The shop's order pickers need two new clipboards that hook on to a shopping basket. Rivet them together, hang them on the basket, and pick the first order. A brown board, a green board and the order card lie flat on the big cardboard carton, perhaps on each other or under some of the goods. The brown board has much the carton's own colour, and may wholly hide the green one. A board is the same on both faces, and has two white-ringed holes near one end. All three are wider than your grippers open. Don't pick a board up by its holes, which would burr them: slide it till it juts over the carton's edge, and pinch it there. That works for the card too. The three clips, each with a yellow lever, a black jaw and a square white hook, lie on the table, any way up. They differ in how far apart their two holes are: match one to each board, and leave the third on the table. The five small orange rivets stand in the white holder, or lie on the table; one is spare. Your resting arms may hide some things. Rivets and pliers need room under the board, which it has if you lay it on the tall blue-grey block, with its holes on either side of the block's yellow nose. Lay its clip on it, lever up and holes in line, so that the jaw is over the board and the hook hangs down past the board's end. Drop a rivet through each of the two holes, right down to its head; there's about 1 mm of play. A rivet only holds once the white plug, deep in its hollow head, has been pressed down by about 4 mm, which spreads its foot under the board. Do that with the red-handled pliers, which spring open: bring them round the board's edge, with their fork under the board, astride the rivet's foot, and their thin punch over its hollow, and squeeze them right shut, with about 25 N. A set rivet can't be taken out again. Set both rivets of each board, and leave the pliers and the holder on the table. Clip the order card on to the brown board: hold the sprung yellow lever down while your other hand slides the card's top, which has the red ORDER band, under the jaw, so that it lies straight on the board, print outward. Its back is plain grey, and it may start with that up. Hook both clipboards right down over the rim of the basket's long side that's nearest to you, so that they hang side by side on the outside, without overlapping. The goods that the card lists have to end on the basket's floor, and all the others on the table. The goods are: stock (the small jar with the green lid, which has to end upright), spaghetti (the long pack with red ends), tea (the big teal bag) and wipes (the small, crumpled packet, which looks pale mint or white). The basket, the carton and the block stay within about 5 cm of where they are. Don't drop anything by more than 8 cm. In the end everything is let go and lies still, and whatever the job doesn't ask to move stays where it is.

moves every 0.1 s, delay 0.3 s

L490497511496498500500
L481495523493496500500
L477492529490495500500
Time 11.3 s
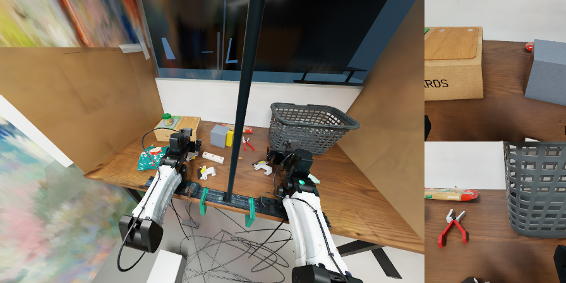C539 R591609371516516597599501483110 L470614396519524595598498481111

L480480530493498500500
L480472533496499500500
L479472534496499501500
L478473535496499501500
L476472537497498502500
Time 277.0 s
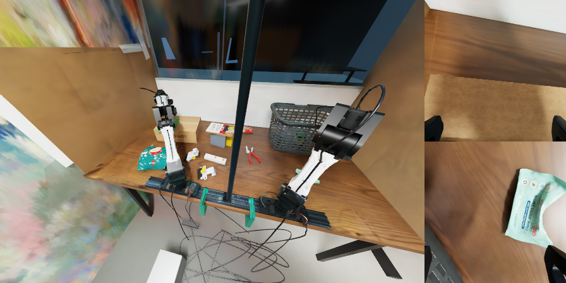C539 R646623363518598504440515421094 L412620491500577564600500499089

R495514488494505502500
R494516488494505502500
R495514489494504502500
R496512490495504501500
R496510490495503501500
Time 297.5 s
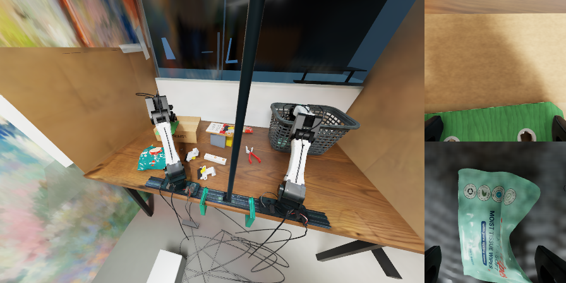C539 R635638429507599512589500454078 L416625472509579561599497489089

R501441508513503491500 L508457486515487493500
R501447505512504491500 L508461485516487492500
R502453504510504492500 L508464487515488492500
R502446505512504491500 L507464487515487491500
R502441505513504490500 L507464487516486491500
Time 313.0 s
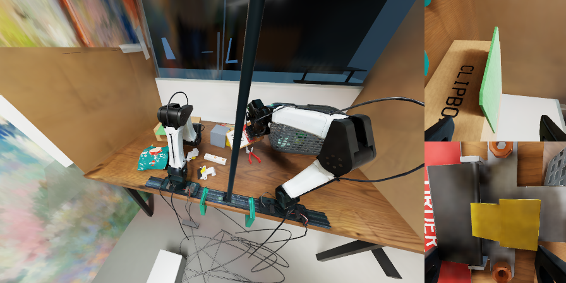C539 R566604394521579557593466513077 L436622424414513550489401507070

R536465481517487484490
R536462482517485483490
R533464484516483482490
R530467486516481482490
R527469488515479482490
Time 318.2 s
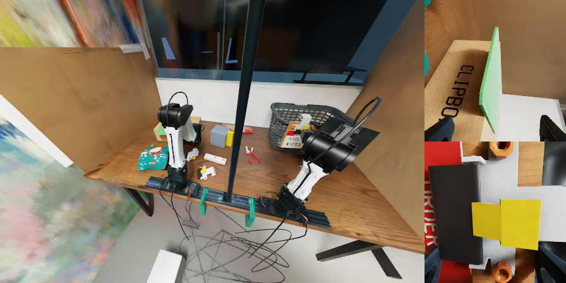C539 R633590390494508600498400507076 L436622424414513550489401507070

R499530497496501506490
R498525497497501505490
R498523497497501505490
R498522497497501505490
R498521497496501505490
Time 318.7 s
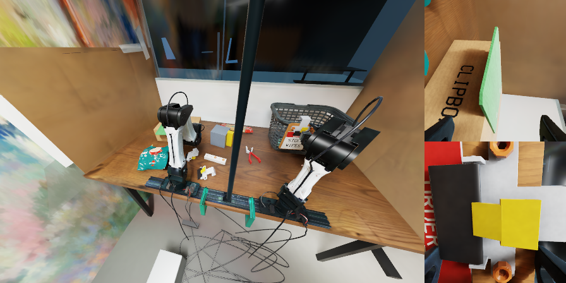C539 R634593390494507600498400507076 L436622424414513550489401507070

R498521497496501506490
R498521497496501505490
R499517498497501504490
R500511498498501502490
R500510498
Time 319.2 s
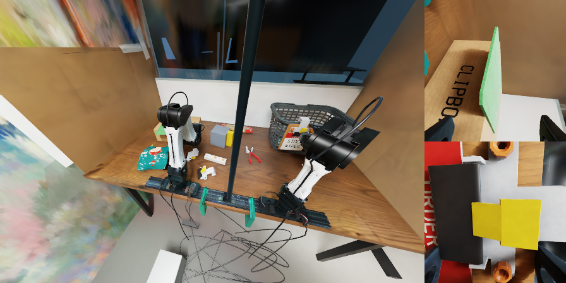C539 R633595390494508599500400508076 L436622424414513550489401507070

R500509498
R500509499
R500509499
R500503499
R500497500
R501496504
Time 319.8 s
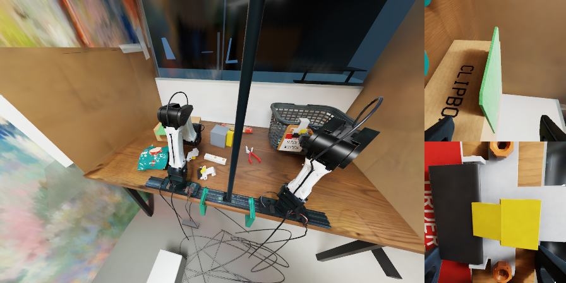C539 R633596390494509599501400509076 L436622424414513550489401507070

R502495508
R503495512
R504495516
R505496517
R506495516
R507488511502502497490
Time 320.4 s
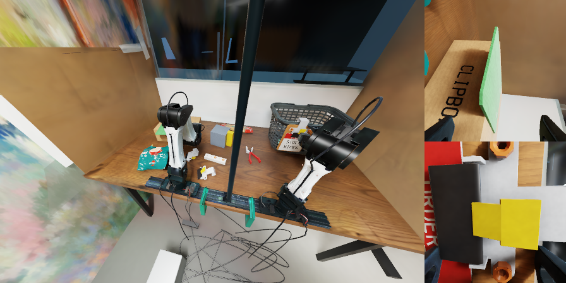C539 R632597391493510599503401510076 L436622424414513550489401507070

R507487508502502497490
R507489506503502496490
R506491504504501496490
R504494504504500496490
R502497502503500498490
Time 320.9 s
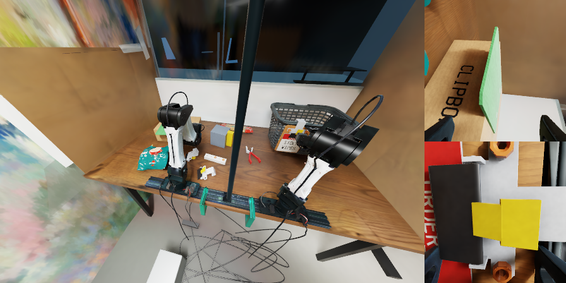C539 R633601394494513599506401513076 L436622424414513550489401507070

R501497501
R501498501
R501501501
R501504500
R500505500
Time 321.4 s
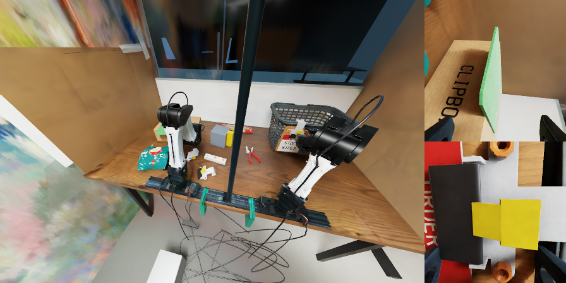C539 R634602395495511599503401511076 L436622424414513550489401507070

R500505500
R500504500
R500504500
R500504500
R500504500
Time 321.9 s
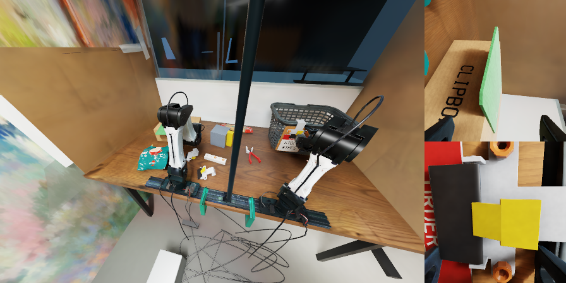C539 R634602395495509599502400509076 L436622424414513550489401507070

R500504500
R500504500
R501504500
R500503499499500500514
R500501499499500500505
R501499495
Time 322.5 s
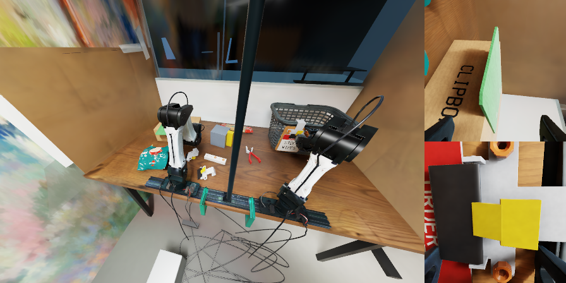C539 R634602395495509599502400509076 L436622424414513550489401507070

R502494490
R502493482500500500506 L495509503
R502492475500500500506 L490517506
R502491479 L491520505497500501500
R502488481502499498500 L486519504494500502467
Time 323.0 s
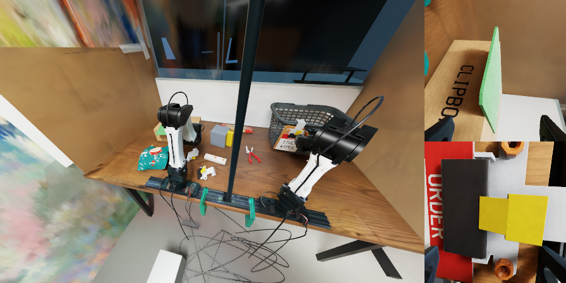C539 R633603394494510599502401510083 L436622424414513550488401505070

R501481482503498495500 L485512505496500502467
R501478481504498494500 L484511505495500502484
R500478485504498493500 L487512504493501502500
R499481491504498494500 L489508505495501502500
R499482495504498495500 L489507506496501501500
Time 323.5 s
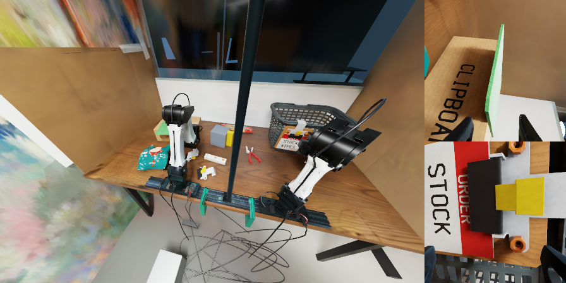C539 R635606386495514599508401514087 L433625427414511551488401501038

R499483497504499495500 L489507506496500501500
R501483497503499495500 L489506507497500501500
R501483497503500495500 L489506507497500501500
R502482497503500495500 L490506506497500501500
R502483499503499495500 L492505504497501501500
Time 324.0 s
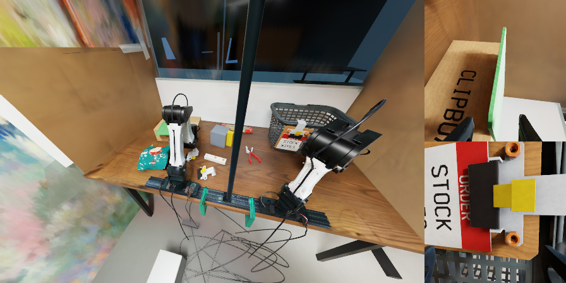C539 R634605383494513599507401513087 L430626428415512551489401504037

R502489500502499497500 L494505503
R503492501 L495506502
R503492501 L495506501
R503494501 L495506500
R502496501 L495506500
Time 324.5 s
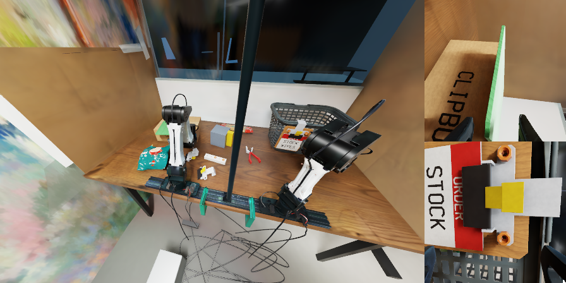C539 R634602382494511599505401512087 L428626430415512551489401504037

L496505500
L498503500
hold
hold
hold
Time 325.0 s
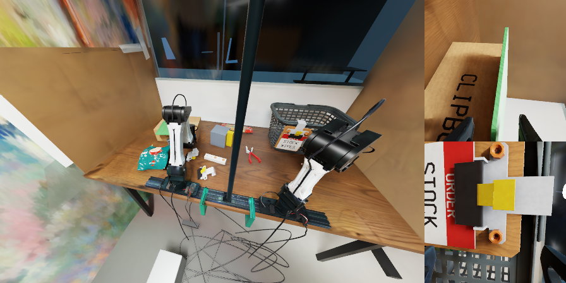C539 R634600383494510599503401510087 L427627430415512551489401506037

L500495500500499500475
L500491500500499499475
L499486500501499499476
L499478501505499499487
L499477501505499499494
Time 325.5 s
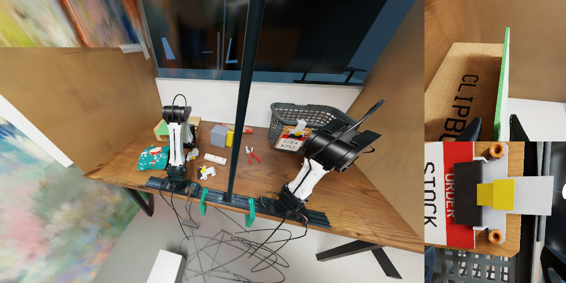C539 R634600383494510599502401510087 L427628430415513551490401509019

L499483499502500499495
L499487499
L499490499
L500493499
L500493499
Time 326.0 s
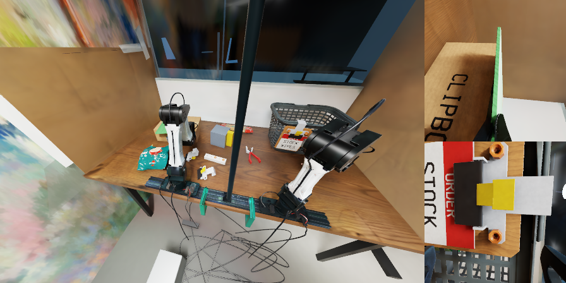C539 R634600383494510599502401510087 L427623430415513551490401508005

L500493499
L500493499
L500494499
L500495499
L500497499
L500498499
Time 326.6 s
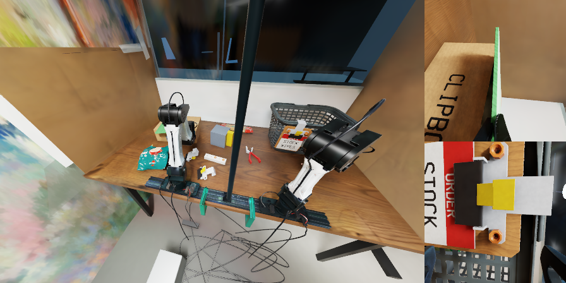C539 R634600383494510599503401510087 L427622430415513551489401508005

hold
hold
R494499486498500503500 L500495499
R487498473497500505500 L500492499
R486492473499499501500 L500491499
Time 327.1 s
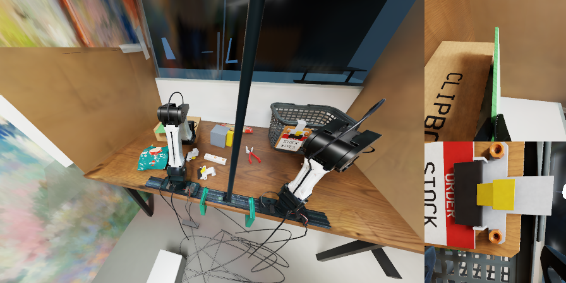C539 R634600383494510599503401510087 L427621430415513551489401507005

R472493484498497503500 L500491500
R460500492494496508500 L500491500
R459500496494496509500 L500491501
R458502500493497510500 L501478502
R457506502490498513500 L503466503501502501496
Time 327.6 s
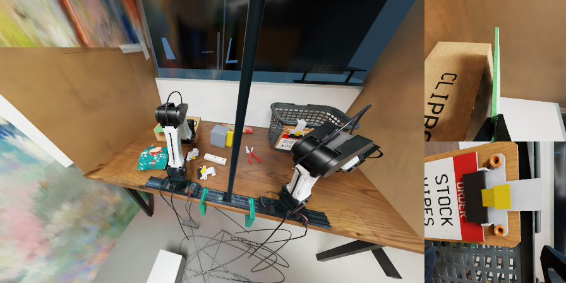C539 R630599375495517598514403517087 L427619430415513551489401507005

R464508501491499513500 L503461505504502500496
R466508503490500515500 L513471509504510500496
R463509505488500519500 L521487511501518501496
R472507505490501516500 L520497509498516502496
R474504507489502517485 L524505508494520503496
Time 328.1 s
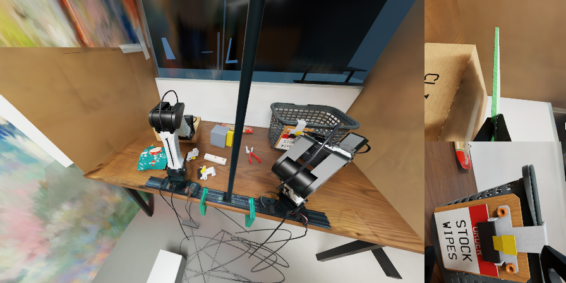C539 R613597374488525596526408528087 L427609429416513552488401506005

R470504510487502520485 L530507509494524503496
R463501514486501522492 L536506509496528503496
R464499516486502523500 L539506511496530503496
R465500518484504524500 L540507511496531504496
R465501519483504525500 L541507511496532504496
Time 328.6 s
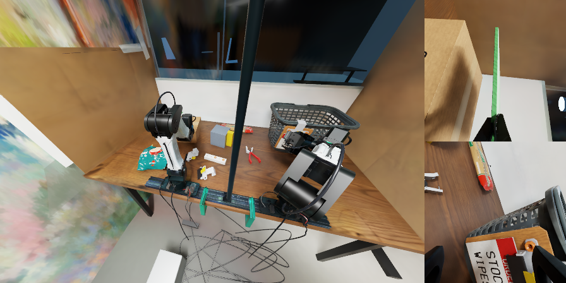C539 R598599377478536591543420542073 L432606430427511567489401505005

R478502514487505519500 L533506509497524503496
R479504516487506519500 L532505508497524503496
R474502519487504519500 L532505507498524503496
R477499517490503516500 L528504505498521503496
R477499520489504516500 L526505505498521503496
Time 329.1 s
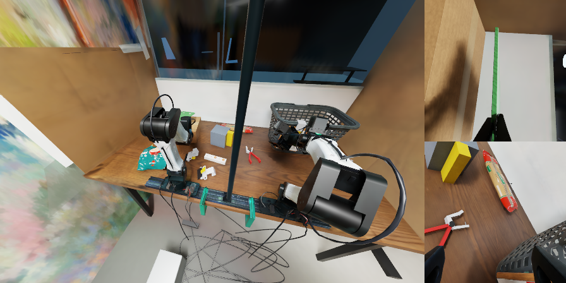C539 R583598383466543584559441555072 L443607433452512587492401509005

R473500523489503517500 L526505504498521503496
R473497523490502516500 L525505503498520503496
R472499523489503516500 L526504503499521503496
R470498526489502516500 L526504503499521503496
R469498528489502517500 L526505502499521504496
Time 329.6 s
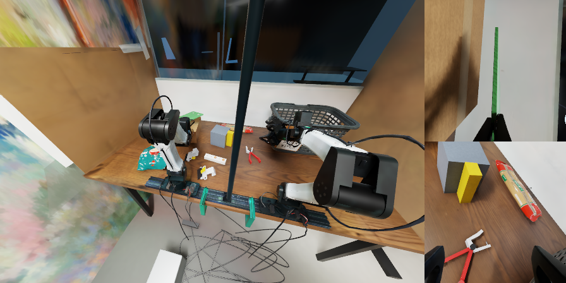C539 R573598391457548577569462562072 L452607435474512596495401511005

R469499529489502517500 L527505502499521504496
R467499529489502517500 L528506502499522503496
R465499530488501517500 L528506502499522503496
R476500520491502513500 L532507503499525503496
R487500510494502508500 L535507504499528504496
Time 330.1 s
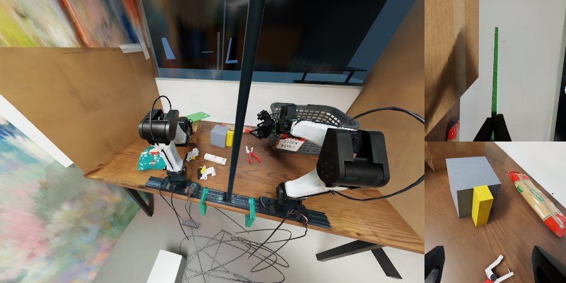C539 R561598402448548571574483566072 L459606436496512599498401512005

R494499503497502504500 L538507505499530504496
R495499502 L539501507501531503496
R495500502 L540498507502532503496
R495500501 L540498506502532503496
R496500502 L539499505502532503496
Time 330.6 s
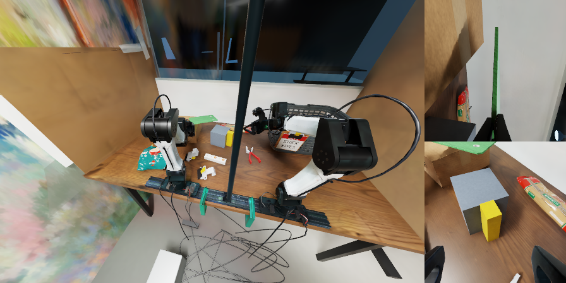C539 R555597408444548568576497565072 L468609436523514596502401514005

R497500501 L539500504501532503496
L538502503501532503496
L537501501502532502496
L536502501503531502496
L533503500503529502496
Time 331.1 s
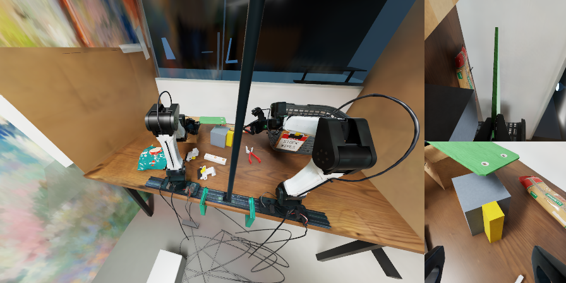C539 R554598408443548567576499565072 L481608439555515582507401513005

L527503498503524502496
L520507497503518501496
L515511497503512501496
L511514499502509501496
L509513500502507501496
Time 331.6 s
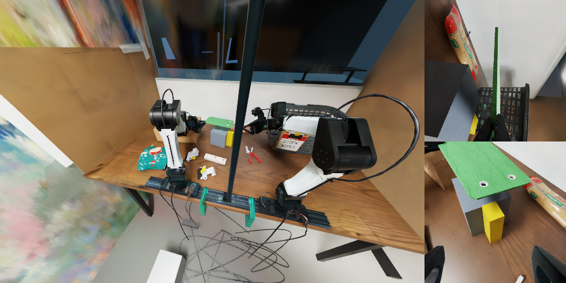C539 R554598408444548567576499565072 L490608440577515562511401510005

L509513500502506501496
L509513501502506501496
L508514500501506501496
L508512500501506501496
L508508500502505501496
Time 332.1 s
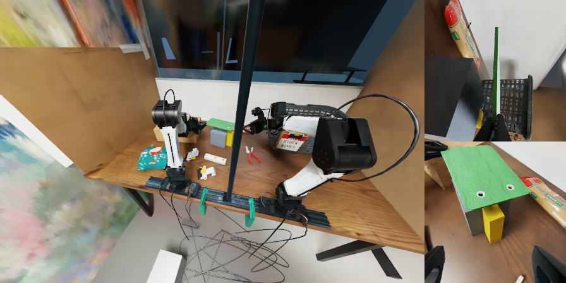C539 R554598408443548567576499565072 L492612440581514558511401508005

L507505500502505501496
L507505500502504501496
L507505501501504500496
L507506501501504500496
L506504500501504500496
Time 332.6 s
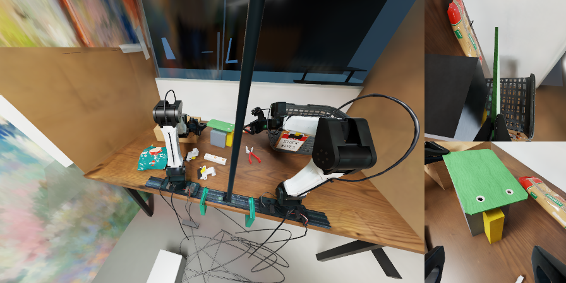C539 R554598408443548567576499565072 L492614440581514556511401508005

L505501500501503501496
L504499500
L502500500
hold
hold
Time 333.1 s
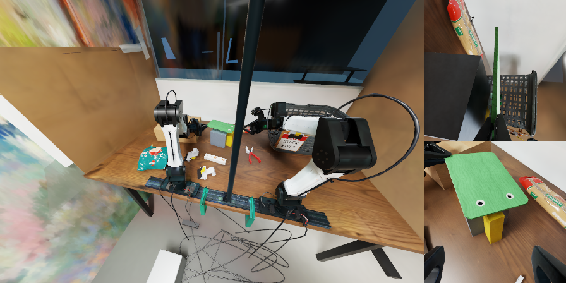C539 R554598408443548567576499565072 L493615440583514554512401507005

hold
hold
hold
hold
L500503500
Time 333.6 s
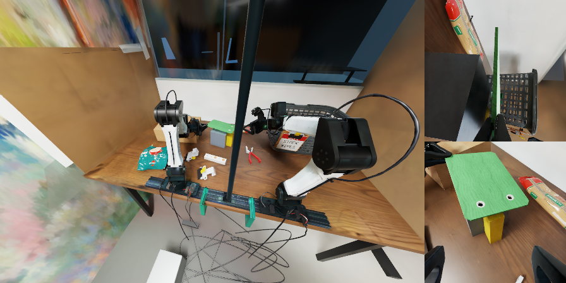C539 R554598408443548567576499565072 L494615440583514553512401507005

L500506500499500500496
L501509499499501499496
L501510499
L501509498499501500496
L502507497499502500496
L503504496500503500496
L502503496
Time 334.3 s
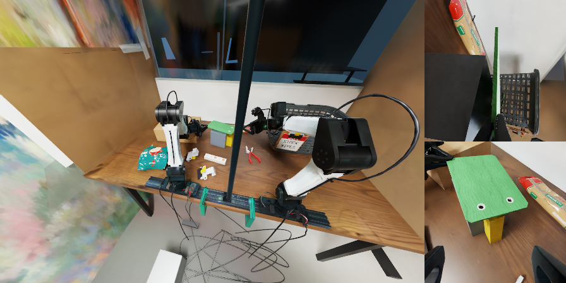C539 R554598408443548567576499565072 L494617440584514553512401507005

L502502497
L501501498
hold
hold
hold
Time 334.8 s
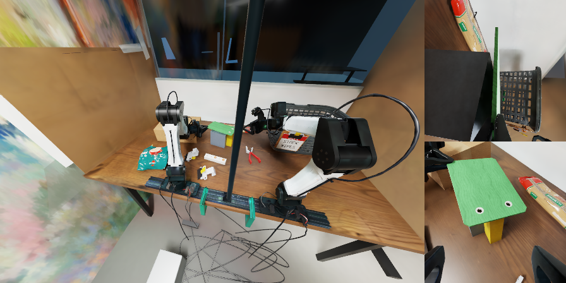C539 R554598408443548567576499565072 L494619439585514551513401507005

R491507491501496501500 L500503499500500500540
R481514481501492502500 L500505499500500500540
R474524471499489502500 L500507500500500500525
R470530466497486503500 L500509499
R468529468498485503500 L500510499
R468528468498485503500 L500510499
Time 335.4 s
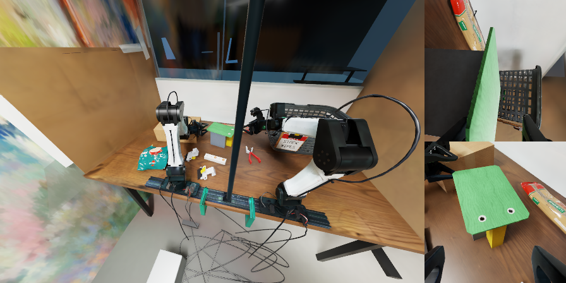C539 R550598407441545567574497568072 L494619439585514551512401506043

R466529471498485503500 L500508498
R465531475498485503500 L500506498
R465534477497485503500 L500505498
R466539479494485502500 L500505498
R465539481494485502500 L500505498
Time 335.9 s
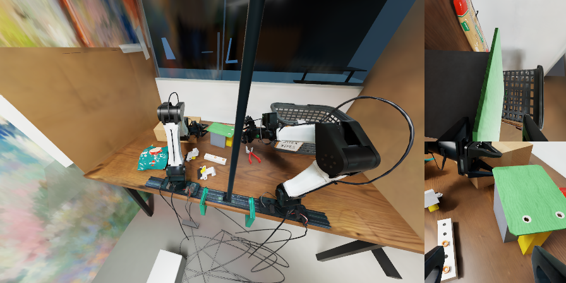C539 R537606398428541556560496580072 L494621440585514550512401505044

R465537483495485502500 L500505498
R465537483495485501500 L494504492
R465536484495486501500 L488503487
R465531487496486501500 L485503482
R464526492497487502500 L481499475
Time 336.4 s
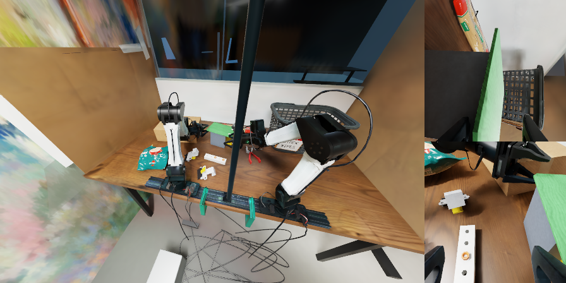C539 R521615395417538542544496590072 L495621440585513550513401505044

R462520498499487503500 L479497471497498499500
R462518499499487503500 L479494470497498499500
R462519500499488502500 L480490474499499503526
R461518501499488502500 L480487478502499506526
R462517502499489502500 L480482482508499510512
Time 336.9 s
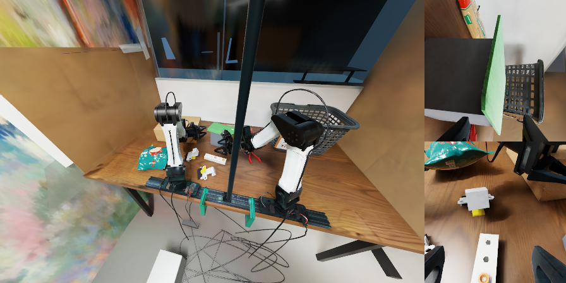C539 R505626393411537526528498596072 L490621432586514550513401505044

R462517502499489502500 L481478489514499514500
R462517503499489502500 L481477495516499517500
R463517503499489502500 L480474502519499518500
R477513500499492501500 L476470509522499523500
R491510496498495500500 L472469510522498526500
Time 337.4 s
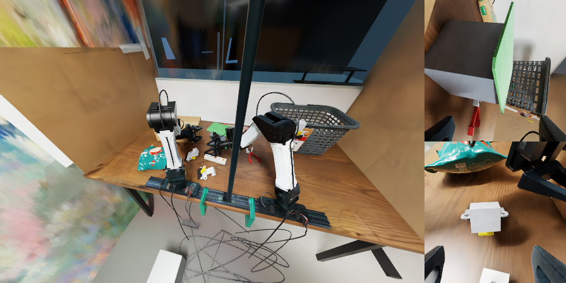C539 R488632395407534514514498599072 L485620423584524548519403514069

R499507495498498499500 L470468510524498529500
R501507496497498499500 L468468510524497530500
R501508496497498499500 L468470509523497531500
R501507496 L467471509521497531500
R501506497 L467471508519497531500
